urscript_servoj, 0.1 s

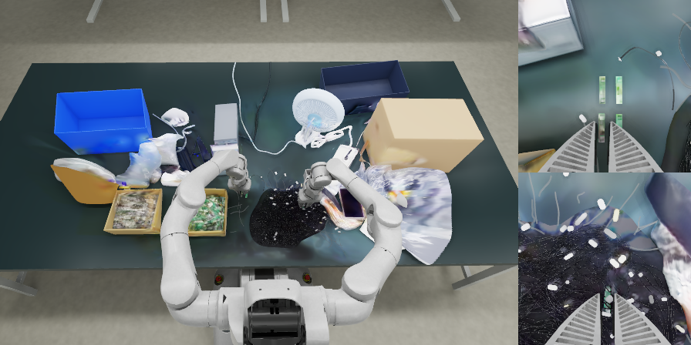R joints -2 -44 -82 -75 138 -59 -56, 536 -193 25, 8 7 -99, 8 -99 -6, 15. L joints -17 15 119 -50 -143 50 32, 613 106 19, 16 -3 -99, -16 -99 0, 16. Camera -126 37 1401, 52 -1 -85, -1 -100 1
servoj([-0.0308, -0.7631, -1.4344, -1.3057, 2.4013, -1.0241, -0.9715]) # right
rq_move(223) # right
servoj([-0.2990, 0.2606, 2.0734, -0.8711, -2.4935, 0.8728, 0.5577]) # left
rq_move(222) # left

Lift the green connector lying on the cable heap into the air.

servoj([0.0294, -0.7570, -1.5250, -1.2950, 2.4061, -1.0040, -0.9142]) # right
rq_move(224) # right
rq_move(217) # left
